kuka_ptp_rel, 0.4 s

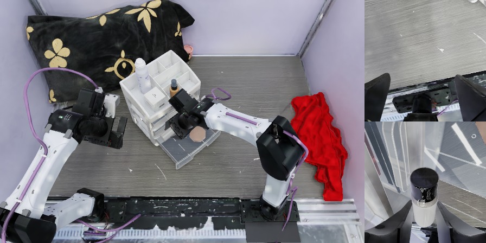R joints 47 103 77 -37 1 94, 274 41 106, 31 32 -89, -66 -60 -45, 30. L joints -17 62 65 -68 -1 -2, 199 246 192, 41 -11 -91, -26 -97 0, 87. Camera -174 -10 966, 49 1 -87, -1 -100 -1

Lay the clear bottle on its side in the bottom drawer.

R: PTP_REL {A1 -0.07, A2 2.42, A3 -5.46, A4 6.41, A5 0.03, A6 -0.16}
R: GRIP(0.0)
L: GRIP(88.1)
